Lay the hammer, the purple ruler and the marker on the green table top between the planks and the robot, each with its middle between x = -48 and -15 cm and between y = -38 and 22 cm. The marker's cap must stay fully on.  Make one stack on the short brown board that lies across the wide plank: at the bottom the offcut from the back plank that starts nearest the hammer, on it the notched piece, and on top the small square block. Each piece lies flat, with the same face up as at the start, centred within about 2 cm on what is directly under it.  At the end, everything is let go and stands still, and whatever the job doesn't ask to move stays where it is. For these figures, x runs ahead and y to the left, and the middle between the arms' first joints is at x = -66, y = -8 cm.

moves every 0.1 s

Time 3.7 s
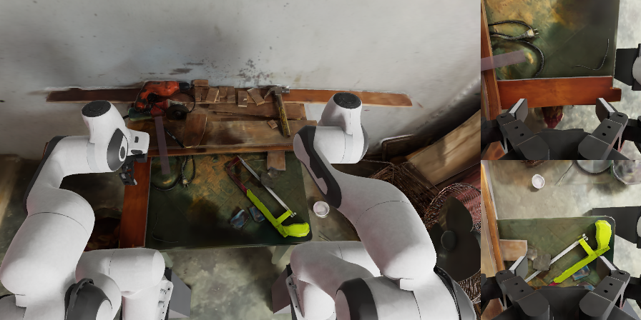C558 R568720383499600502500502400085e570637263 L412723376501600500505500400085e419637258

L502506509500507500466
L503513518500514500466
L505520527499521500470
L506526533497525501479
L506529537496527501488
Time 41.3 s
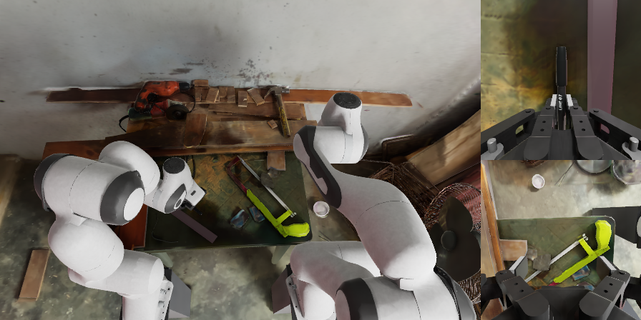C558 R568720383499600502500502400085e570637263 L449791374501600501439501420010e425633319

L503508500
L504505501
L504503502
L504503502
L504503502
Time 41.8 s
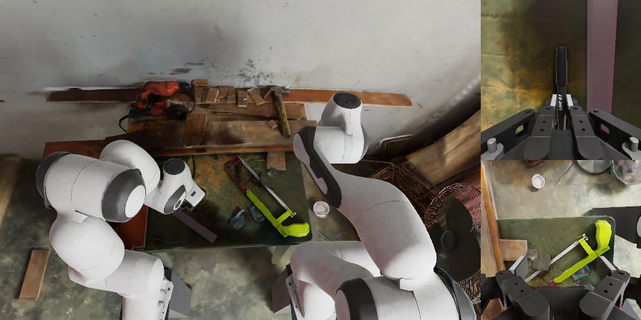C558 R568720383499600502500502400085e570637263 L449791374500600501440501420010e425634320

L504503502
L503503502
L501502502
hold
hold
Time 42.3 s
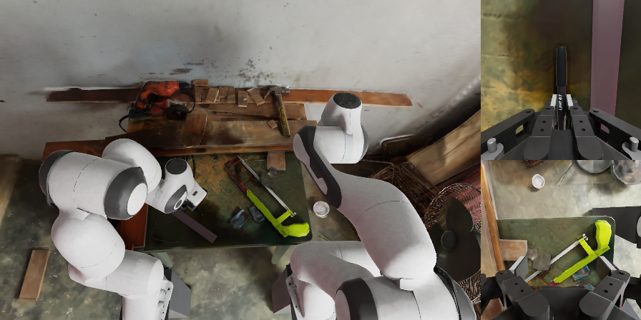C558 R568720383499600502500502400085e570637263 L450792375500600501441501420010e426635321

hold
hold
hold
R499504511501495500464 L499499499500500500521
R498508523501491499464 L499499499500500500521
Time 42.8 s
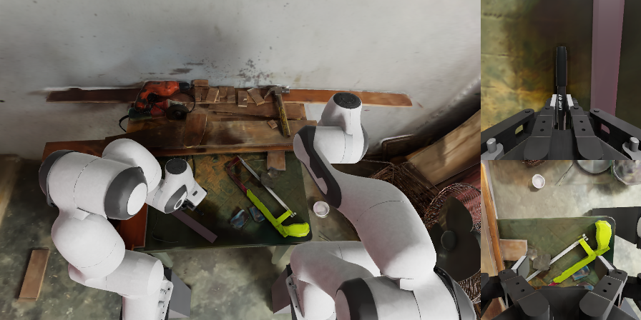C558 R567721384499600503501503400077e570637265 L450792375500600501441501420015e426635321

R497513536502486499468 L499499499500500500520
R497517545501483498476 L499499499500500500512
R497518551501482497485 L499488499
R498518554501481497494 L498476499
R499518555501481497500 L490464499
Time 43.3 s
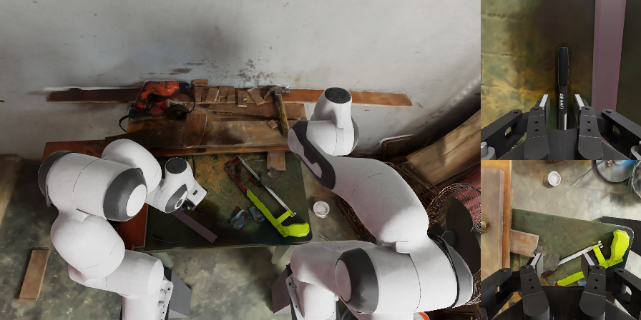C558 R565726397500600506521506402048e571632277 L450791375501600501442501419031e425634319

R499518555501481497500 L482454498
R500517555501481497500 L470451496
R499517556501481497500 L462453493
R499517556501481497500 L457457490
R499518556502481497500 L454461489
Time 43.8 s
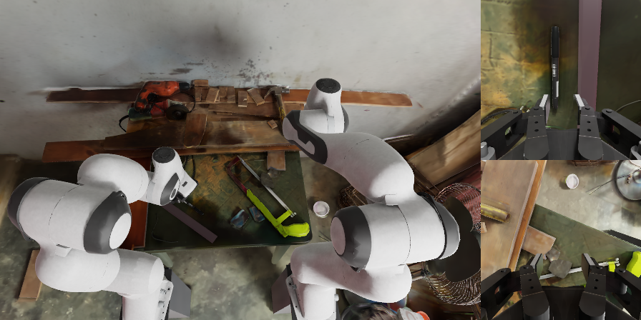C558 R563732414500600508543507410049e571629296 L440777377499600501442501419031e422630301

R499518556502481497500 L455464488
R499518556502480497500 L456465488
R499518556502480497500 L457466488
R499518556502481497500 L458466489
R498519557502481497500 L458466489
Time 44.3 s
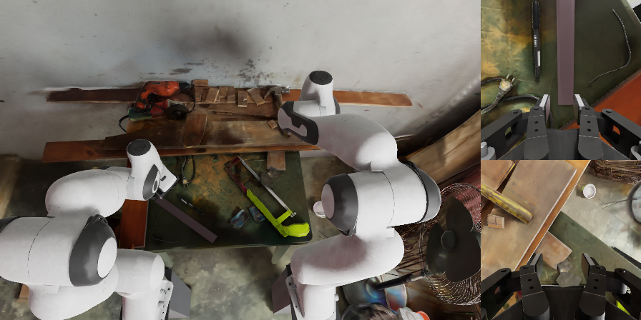C558 R562738430500599510563508422049e569631314 L424766376500600501443501418031e418630285

R498519557502481497500 L458466489500503500500
R497519557503481497500 L458466489500503500500
R497519557503481497500 L458467489500503500500
R496519557503481498500 L459466490500503500500
R496519557502481498500 L459466492499504500500
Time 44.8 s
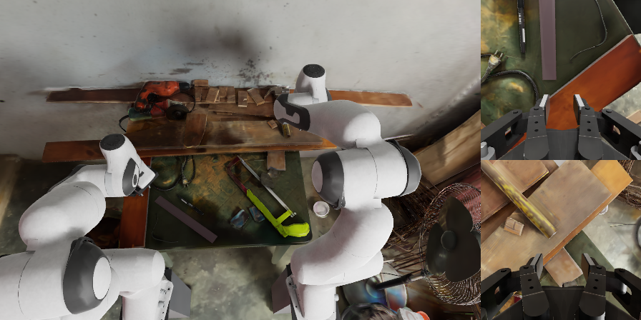C558 R561744447501599513579507439049e567635329 L409755375500600502443501418031e417632273

R495520557502481498500 L472474493499504500500
R494520558503481499500 L484483494499503500500
R494520558503481499500 L495491493499503500500
R493520558503481499500 L499495493498504500500
R494520558503482500500 L500496493498504500500
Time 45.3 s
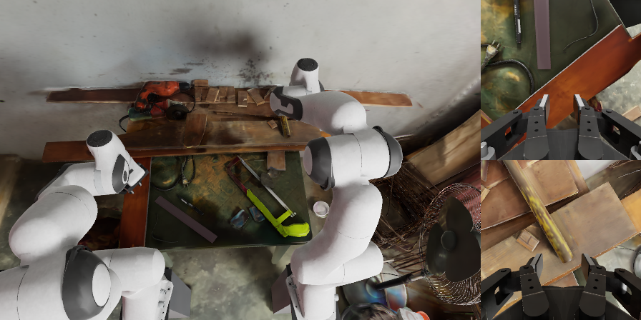C558 R559750463502599515591505460049e566643344 L403751375500600502443502418031e417633268

R494520559503482500500 L500496493498504500500
R495520559503482500500 L500496495
R495520559503482500500 L500496497
R495520558503481500500 L499497498
R495520558502481500500
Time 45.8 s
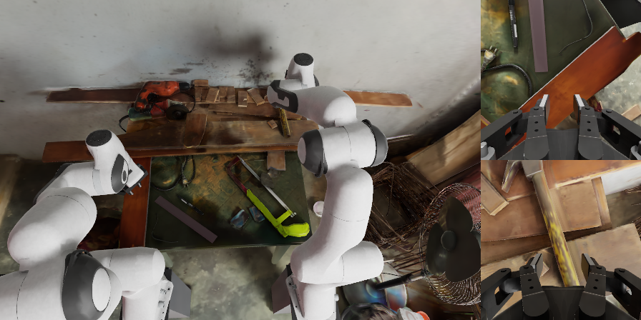C558 R557756480500598519598504482049e566654357 L403750373500600501440501420031e418634267

R495519554502482500500
R496517549501484500500
R497515543501487500500
R498511532501491500500
R499508528501492500500
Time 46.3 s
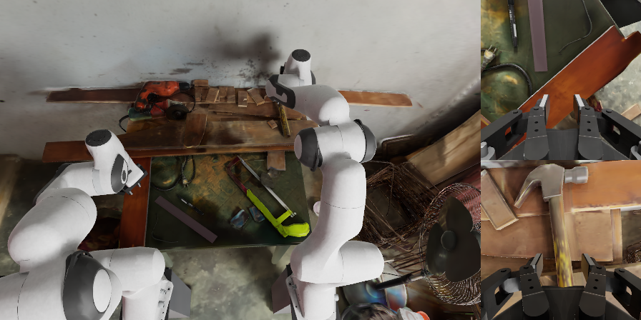C558 R555762493497598520600504498049e566665367 L403750373499600501440501420031e418634266

R499507524500493500500
R499505522500493500500
R500505521500494500500
R501506519501494500500
R501506518501494499500
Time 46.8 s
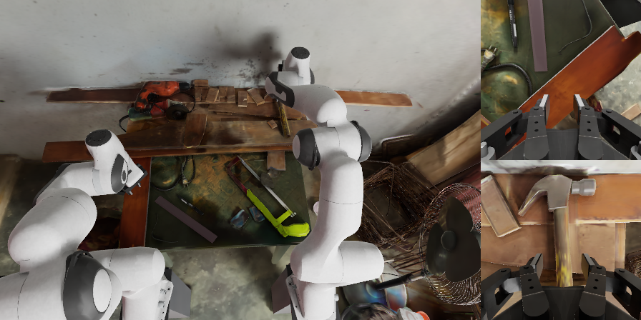C558 R554763498496598521600503504049e566671370 L403750373499600501440501420031e418634266

R501506517500495499500
R501506516500495499500
R501504514500496500500
R501504511
R501503509
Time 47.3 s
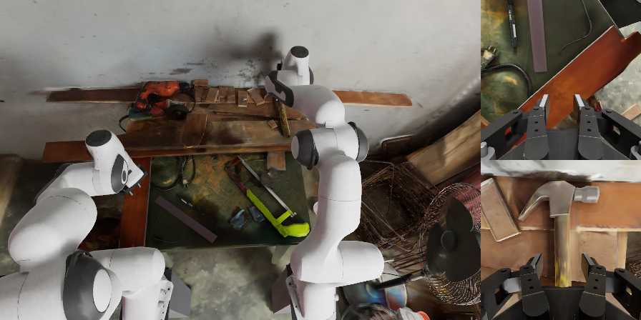C558 R554764501496598521600503508049e566675372 L403750373499600501440500420031e418634266

R502502507
R501501506
R501501505
R502502505
R501502503
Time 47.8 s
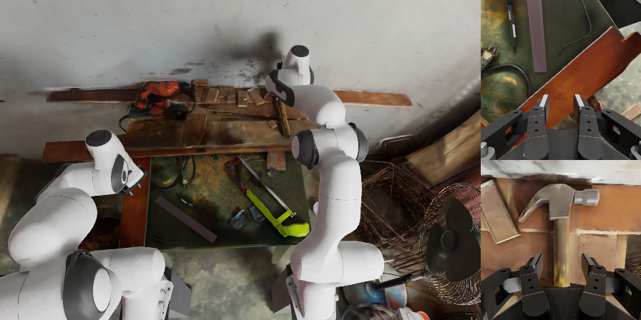C558 R554764502495598521600503509049e567677373 L403750373500600501440500420031e418634267

R501502502
hold
hold
hold
R499499499
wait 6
R499508503
R498518506
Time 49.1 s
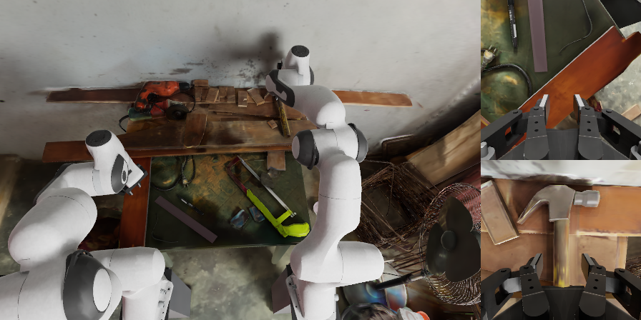C558 R554765503495598520599503510049e567678374 L403750373500600501440501420031e418634267

R498525509
R497528511
R497527513
R498518512
R498514512
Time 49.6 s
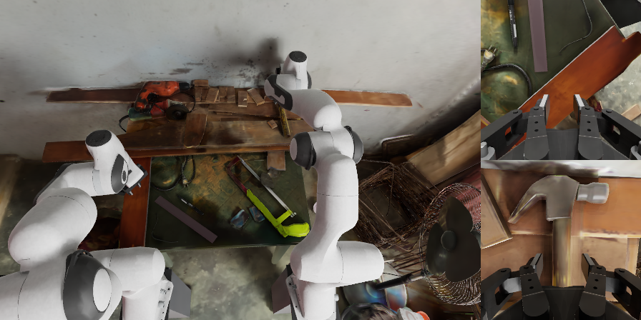C558 R554774504495598519599503510049e567684376 L403750373500600501440501420031e418634267

R498510511
R498509510
R498509509
R498510508
R498511508
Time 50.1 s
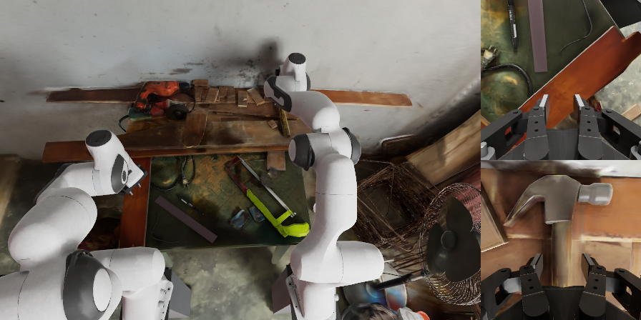C558 R554777505495598519599503510049e567688377 L403750373500600501440501420031e418634267

R498511508
R498508508
R499505507
R499503507
R499501506
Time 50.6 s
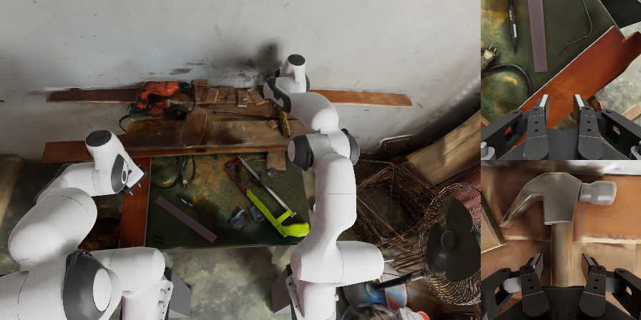C558 R554779506495598519599503510049e567690378 L403750373500600501440501420031e418634267

R499501506
R499501506
R499502505
R499502504
R500502503
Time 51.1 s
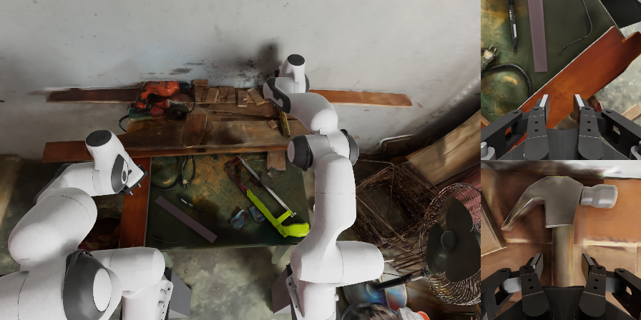C558 R553779507495598520599503510049e566691378 L403750373500600501440501420031e418634267

R500501502
hold
hold
hold
hold
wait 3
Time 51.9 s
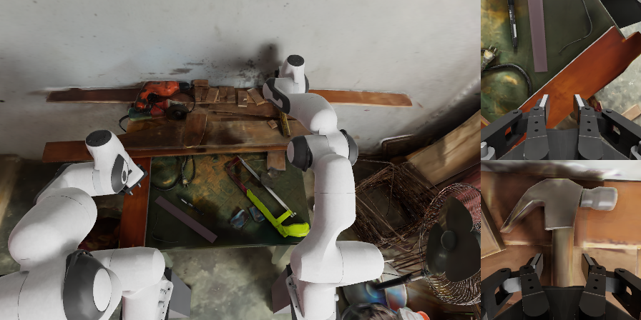C558 R553780507495598521599503510049e566691378 L403750373500600501440501420031e418634267

R500499499500501500460
R500499499500501500460
R500499499500501500460
R500499499500500500463
R500499499500500500472
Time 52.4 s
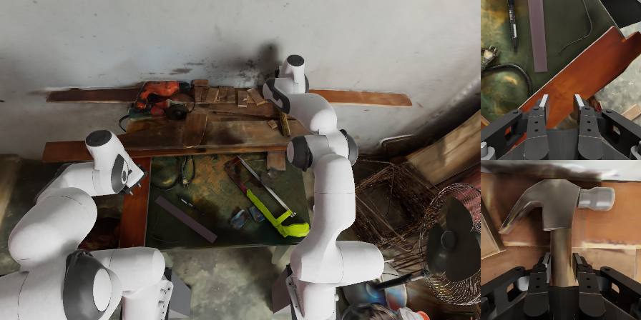C558 R553779507495598521600503509026e566691378 L403750373500600501440501420031e418634267

R499499498500500500474
R499499498500500500473
R499499498500500500473
R499490497
R499481496
R499470494
R500458492
R501459494
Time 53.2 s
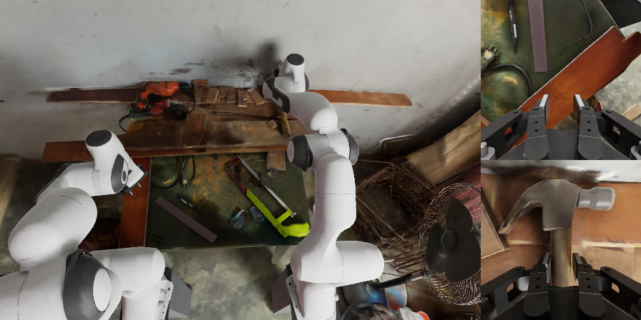C558 R553776507495598521600503509026e566689378 L403750373500600501440501420031e418634267

R501465494
R502475493
R502483493
R502487494
R502486495
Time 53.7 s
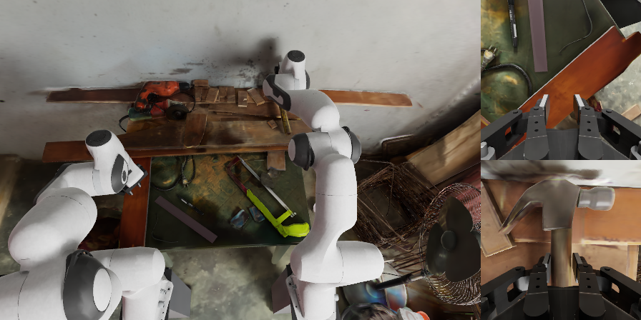C558 R553772506496597522600502509026e566685376 L403750373500600501440501420031e418634267

R502486496
R502487497
R502492498
R501497499
R500502500
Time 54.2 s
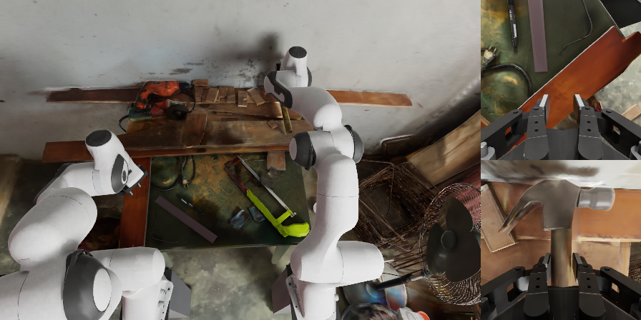C558 R554768505496598521600502509026e566682375 L403750373500600501440501420031e418634267

R499504500
R498504501
R498502502
R498501503
R498500504
